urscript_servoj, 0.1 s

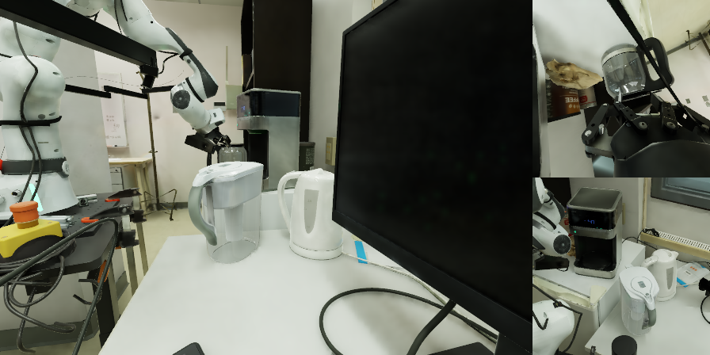R joints 42 16 -17 -131 130 144 -129, 558 319 163, 51 70 -50, -69 68 25, 66. Camera 364 -817 221, 34 92 -19, 94 -34 0
servoj([0.7289, 0.2730, -0.3018, -2.2846, 2.2697, 2.5184, -2.2486])
rq_move(65)

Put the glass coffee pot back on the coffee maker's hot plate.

servoj([0.7121, 0.2257, -0.3197, -2.3564, 2.0428, 2.4494, -2.3016])
